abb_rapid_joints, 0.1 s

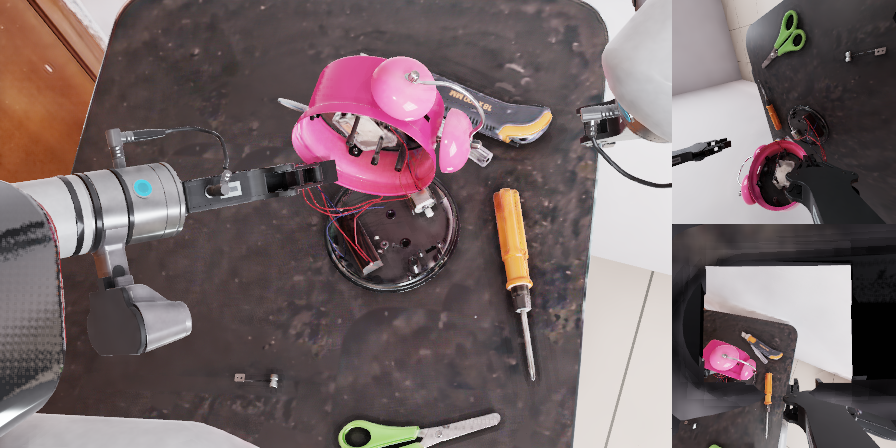R joints 26 82 -116 -108 -135 -79 219, 357 -246 153, 33 5 -94, 13 -99 0, 37. L joints -32 -97 156 71 3 2 70, 362 1 77, 43 -68 -60, 24 72 -65, 4. Camera 1 -200 847, 37 22 -90, 8 -98 -20
T_ROB_R: MoveAbsJ [25.7,81.6,-115.8,-107.6,-134.6,-79.3,219.0], vmax, fine, tool0;
T_ROB_R: g_MoveTo 36.5;
T_ROB_L: MoveAbsJ [-32.0,-97.2,155.9,71.3,2.5,1.9,70.4], vmax, fine, tool0;
T_ROB_L: g_MoveTo 4.3;

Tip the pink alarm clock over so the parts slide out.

T_ROB_R: g_MoveTo 37.7;
T_ROB_L: MoveAbsJ [-35.2,-94.0,159.6,69.1,-3.8,7.1,63.0], vmax, fine, tool0;
T_ROB_L: g_MoveTo 0.0;
